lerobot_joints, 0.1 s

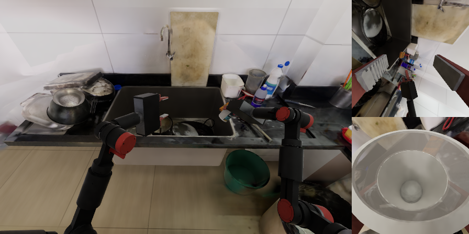R joints 134 -92 -77 -80 13 77 13, 679 -275 165, 75 24 -62, -15 -85 -51, 61. L joints -101 -117 128 -111 17 67 -102, 606 46 253, 79 -50 -37, 42 0 91, 70. Torso joints 647. Base. Head 0 44. Camera 105 0 671, 72 0 -69, 0 -100 0
{"right_j1.pos": 134.4, "right_j2.pos": -92.2, "right_j3.pos": -77.4, "right_j4.pos": -79.9, "right_j5.pos": 12.8, "right_j6.pos": 76.9, "right_j7.pos": 13.4, "right_grip.pos": 87, "left_j1.pos": -101.2, "left_j2.pos": -116.6, "left_j3.pos": 128.3, "left_j4.pos": -110.6, "left_j5.pos": 17.0, "left_j6.pos": 66.5, "left_j7.pos": -101.7, "left_grip.pos": 100, "t1.pos": 646.6, "forward.pos": 0.0, "left.pos": 0.0, "turn_left.pos": 0.0, "pan.pos": 0.0, "tilt.pos": 43.9}

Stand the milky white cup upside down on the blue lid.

{"right_j1.pos": 135.2, "right_j2.pos": -97.1, "right_j3.pos": -74.5, "right_j4.pos": -79.4, "right_j5.pos": 13.3, "right_j6.pos": 77.5, "right_j7.pos": 20.5, "right_grip.pos": 79, "left_j1.pos": -101.2, "left_j2.pos": -116.9, "left_j3.pos": 128.5, "left_j4.pos": -110.1, "left_j5.pos": 17.0, "left_j6.pos": 66.3, "left_j7.pos": -101.9, "left_grip.pos": 100, "t1.pos": 646.6, "forward.pos": -0.3, "left.pos": -0.2, "turn_left.pos": 0.0, "pan.pos": 0.0, "tilt.pos": 43.9}
